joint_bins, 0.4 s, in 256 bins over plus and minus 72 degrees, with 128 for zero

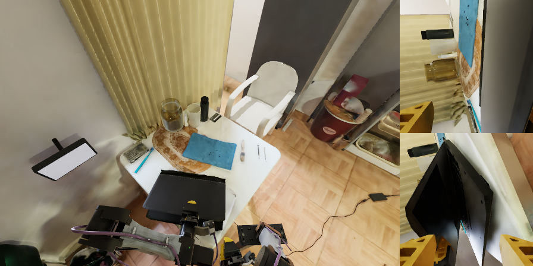R joints 142 120 54 -88 45 -98, -36 -133 61, 94 17 -31, -33 13 -93, 49. L joints -103 102 60 -53 -71 -6, 88 -2 130, 93 -19 -32, -31 4 -95, 59. Camera -114 -24 888, 63 -2 -78, -3 -100 0

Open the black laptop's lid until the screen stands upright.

128 128 128 128 128 128 138 138 115 133 145 128 162 162
